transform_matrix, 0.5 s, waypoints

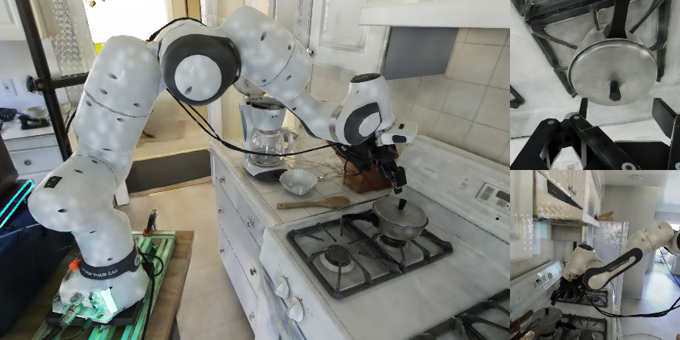R 749 203 188, 44 6 -90, -13 99 0, 71. Camera 327 -501 617, 2 88 -48, 100 -1 2
matrix: -0.889 -0.134 0.438 0.749 -0.120 0.991 0.059 0.203 -0.442 0.000 -0.897 0.188; gripper: 0.071

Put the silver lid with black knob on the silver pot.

done
